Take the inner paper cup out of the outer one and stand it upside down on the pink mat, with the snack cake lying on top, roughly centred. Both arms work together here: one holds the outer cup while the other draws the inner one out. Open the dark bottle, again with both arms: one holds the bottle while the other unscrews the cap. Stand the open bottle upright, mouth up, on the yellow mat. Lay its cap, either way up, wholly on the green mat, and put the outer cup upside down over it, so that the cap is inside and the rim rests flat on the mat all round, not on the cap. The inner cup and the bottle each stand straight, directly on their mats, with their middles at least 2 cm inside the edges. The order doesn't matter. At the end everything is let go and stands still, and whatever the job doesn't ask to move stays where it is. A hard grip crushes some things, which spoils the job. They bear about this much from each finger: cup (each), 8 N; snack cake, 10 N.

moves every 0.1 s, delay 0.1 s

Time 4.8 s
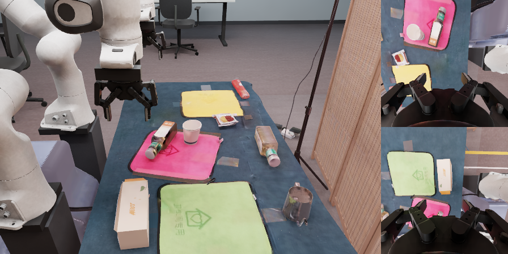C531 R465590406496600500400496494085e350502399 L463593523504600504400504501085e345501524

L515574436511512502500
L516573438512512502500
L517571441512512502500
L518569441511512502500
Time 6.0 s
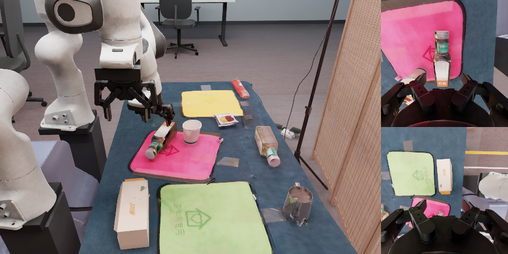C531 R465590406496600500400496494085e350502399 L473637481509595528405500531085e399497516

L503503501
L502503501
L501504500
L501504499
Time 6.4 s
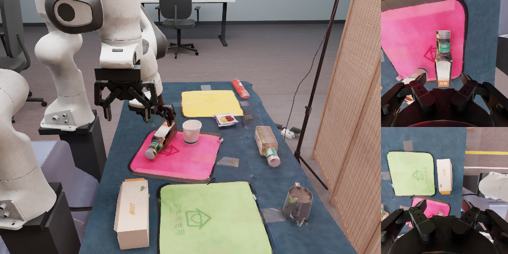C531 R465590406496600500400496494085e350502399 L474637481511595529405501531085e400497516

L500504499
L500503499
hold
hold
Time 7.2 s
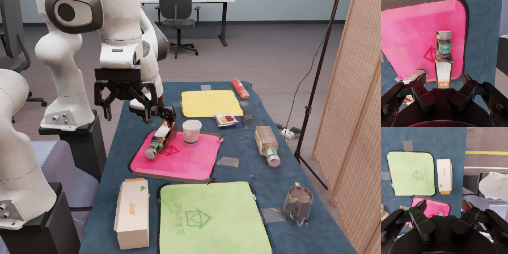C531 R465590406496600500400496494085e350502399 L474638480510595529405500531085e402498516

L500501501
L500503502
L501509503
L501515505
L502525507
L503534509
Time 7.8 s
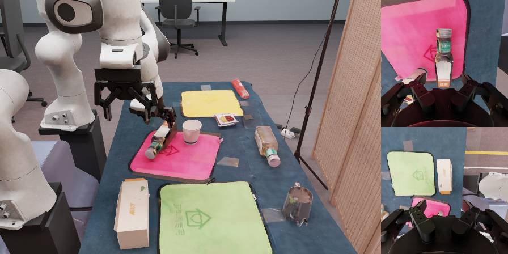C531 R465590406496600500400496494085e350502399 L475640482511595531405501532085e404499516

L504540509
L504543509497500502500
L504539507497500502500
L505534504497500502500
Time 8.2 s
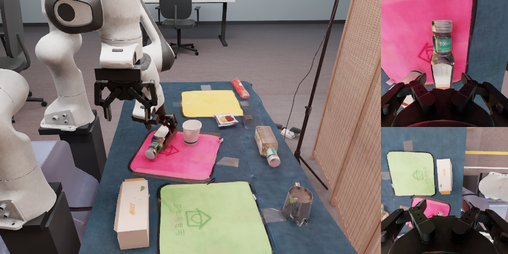C531 R465590406496600500400496494085e350502399 L475649486511594531405500532085e412502517

L505525501
L504518500
L503511499
L503507498
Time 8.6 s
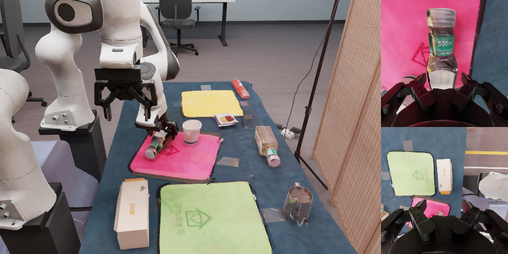C531 R465590406496600500400496494085e350502399 L476657487509595531405499531085e420506518

L502504498
L502503497
L501503497
L501503497
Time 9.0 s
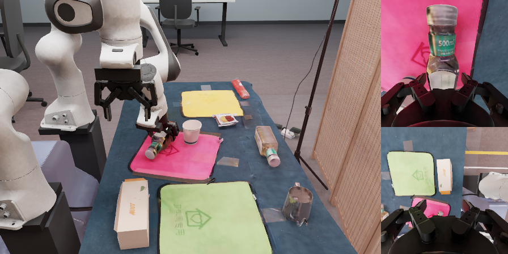C531 R465590406496600500400496494085e350502399 L476658488509595531405499531085e421506518

L501503497498500499460
L501503497498500499460
L500503498499500499460
L499502498499500500461
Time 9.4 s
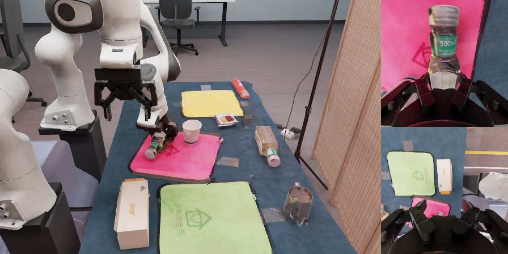C531 R465590406496600500400496494085e350502399 L477658487510595530405500531062e421506518

L499501499500500500475
L499501499500500500478
L499501499500500500479
L499501499500500500479
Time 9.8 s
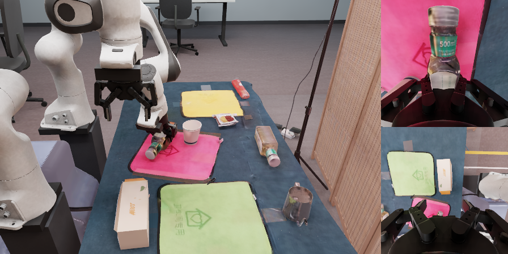C531 R465590406496600500400496494085e350502399 L477659487510595530405500531051e421506517

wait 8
L499498499
L499494499
L499484499
L499474499
L501458500499500501490
L503442501498500501490
R502499505500502500473 L511430505495499500490
R504497511500504500473 L515423510493497500490
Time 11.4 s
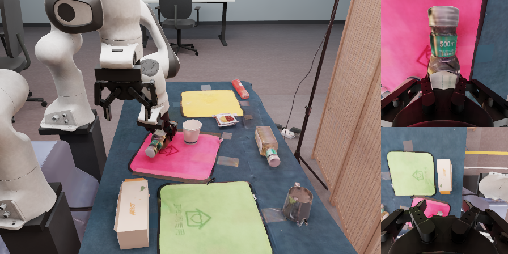C531 R465590406496600500400496494084e350502399 L477653484506596526404499529050e417504517

R510494526500509500474 L519424515485494501490
R515491540500514500490 L521428517479492503490
R524487562500521500500 L520437516471490504490
R531485577500526501500 L519445514465489504490
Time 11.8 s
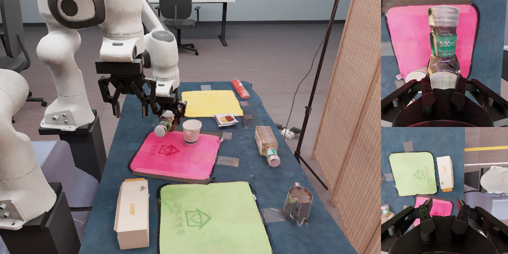C531 R468587414499600500400499506058e353501401 L486634485501600504402500519050e404498520

R537485586500529501500 L517454510462489503490
R540486588500530502500 L515459506461490502490
R541487588501530502500 L514461501459491501490
R542487587502530502500 L514461497457491499490
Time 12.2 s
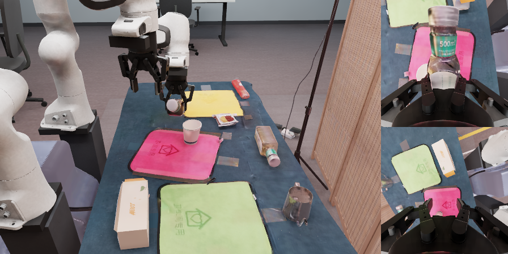C531 R476580439501600499406502535058e362498405 L491625489497594465400499504050e399497523

R543485589502531503500 L515461495455491497490
R543484591502533503500 L516462494453491495490
R542484589502532503500 L517466494455492494490
R541485584501531503500 L519469494456493493490
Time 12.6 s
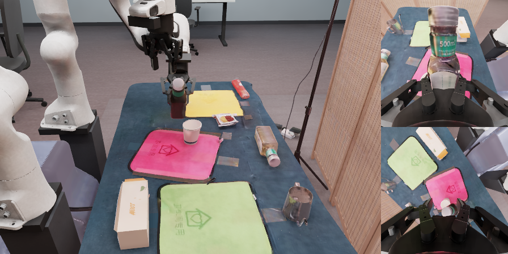C531 R487574466503600501422502563058e379495410 L492618489503570428400497493050e402497527

R537487570499527504500 L520472494461494492490
R534489559499523504500 L521473494464494492490
R527493543499517504500 L520475494473495492490
R521496530499513503500 L518475494479496492490
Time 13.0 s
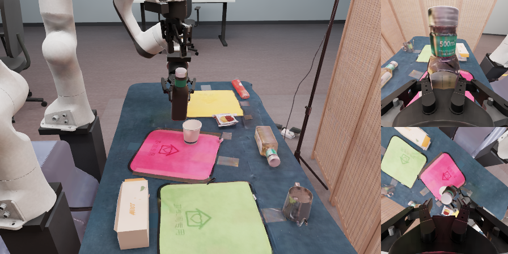C531 R495570486502600501440501580058e396495414 L494616489508543410401494488050e409500532

R513499517499508503500 L516475494486497491490
R506500509498504502500 L514473494489497491490
R502501504498502502500 L512473494492497491490
R501501502498502501500 L511473495493498492490
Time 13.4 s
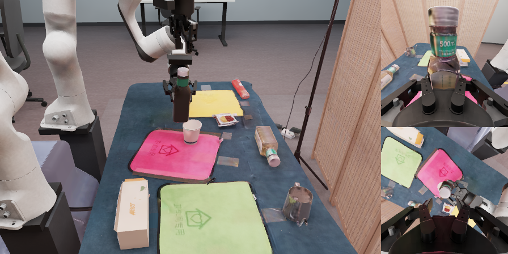C531 R498569489501600502444499583058e403497415 L496617488509537408401494487050e413502534

R500502502498502501500 L510473496493498492490
R500502502 L510474495493498492490
R500502502 L508477497494498493490
R501502502 L504484498497499495490
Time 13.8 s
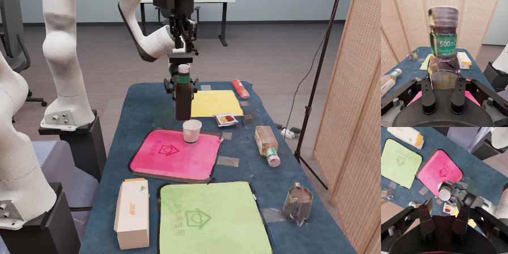C531 R498569489500600500446500584058e403497415 L498613488512533406401497487050e413502534

R502502502 L500490499
R502501501 L498494499
L497497498
L496499498
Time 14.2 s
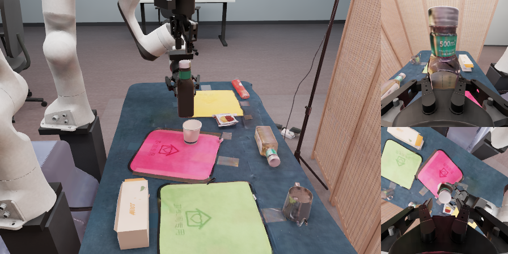C531 R498570490500600500446500584058e405497415 L499610488513530406401501486050e412501534

L496501499
L496502500
L497502501
L499502501
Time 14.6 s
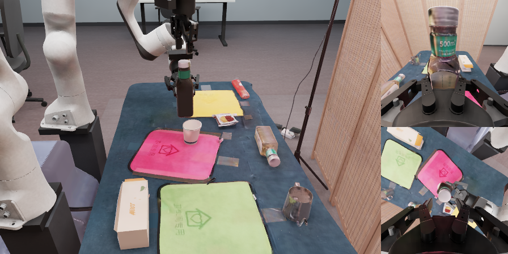C531 R499570490499600500446500584058e405497415 L498610487513530406401501487050e412501534

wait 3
R499502499
R499504499
R498509499499500499500
R498515499
R497522499498500499500
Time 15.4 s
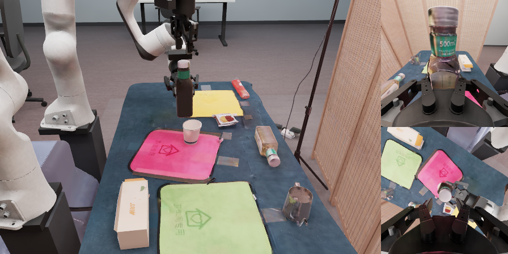C531 R498570490500600499446500584058e405497415 L498610487513531406401500486050e411501534

R498527500
R500528501
R501528502500500498500
R502523502
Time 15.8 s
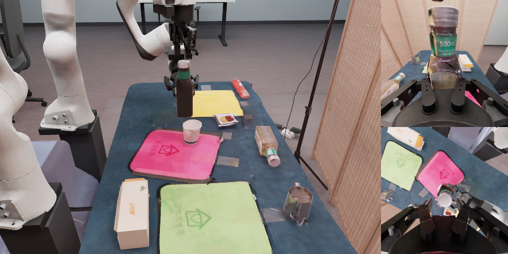C531 R497576490499600497446502584058e405497415 L498610487513531406401501486050e411501534

R502518502
R502514502
R503511502
R503509501
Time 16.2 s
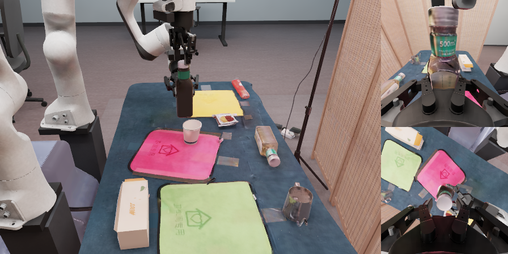C531 R497579490500600496446503584058e406498416 L498610487513531406401501486050e411501534

R503508501
R502508502
R503507502
R503507502502500498467
R502506501501500499467
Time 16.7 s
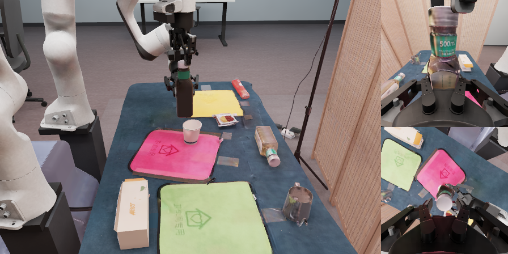C531 R497580490500600497446503584057e406498416 L498610487513531406401501486050e411501534

R501505500501500499469
R500502499500500500484
R499501499501500500488
R499501499500500500488
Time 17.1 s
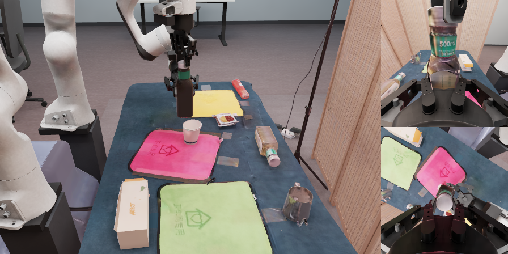C531 R498581490501600497446503584037e406498416 L498610488514531406401501486050e411501534

R499501499500500500488 L500498499
L500498499
L500498499
L500498499
L500498499
R499501499500495500490 L500498499
R499501499500490500490 L500498499
R499501499500484500490 L500498499
R499501499500480501490 L500498499
R499501499500476501490 L500498499
R499501499500473501490
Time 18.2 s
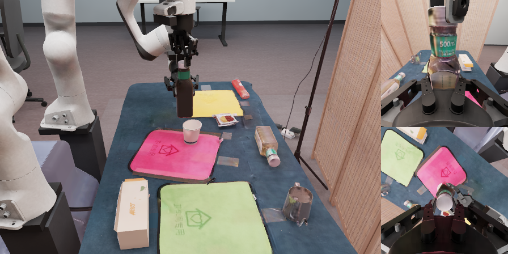C531 R498581490502600497436503577037e406498416 L498610488514531406401501486050e411501534

R499501499500465501490
R499501499500459501490
R499501500499446502490
R499501500499436502490
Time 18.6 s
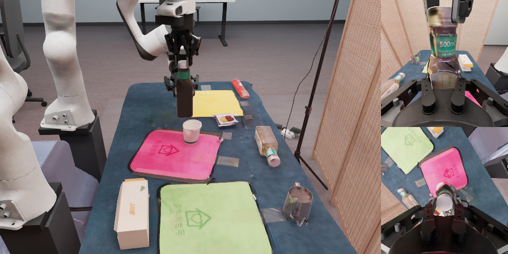C531 R498581490502600497413503550037e406498416 L498610487513531406401500486050e411501534

R498502500499429502490
R498502500499427502490
R498502500499426502490
R498502500499425502490
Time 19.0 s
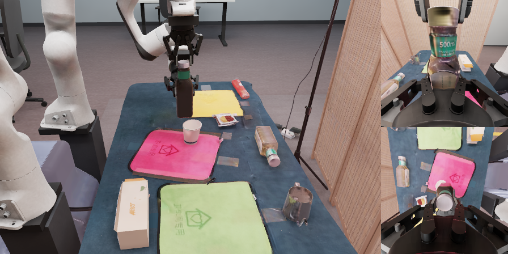C531 R498581490503600498402502481037e405498415 L498610487513531406401500486050e411501534

R497502500498425502490
R496503500498425503490
R496505499498424503490
R496508499497424504490
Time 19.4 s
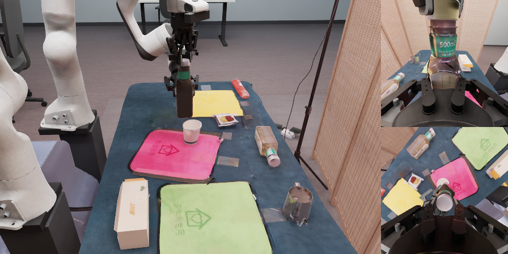C531 R499580490504600498442501418037e405497415 L498610487513531406401500486050e411501534

R496508499497424504490
R496508499497424504490
R496508499497424504490
R496508498497424504490
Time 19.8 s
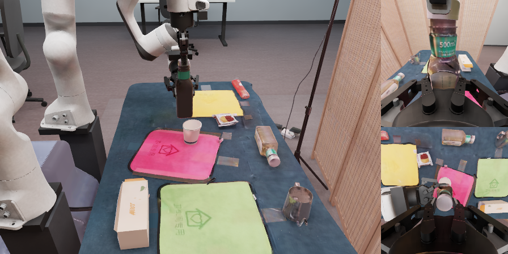C531 R499580490504600499517498401037e405497415 L498610487513531406401500486050e411501534

R496509498497436504490
R496509497498447504490
R496507497498466504490
R497503498499481503490 L500502502
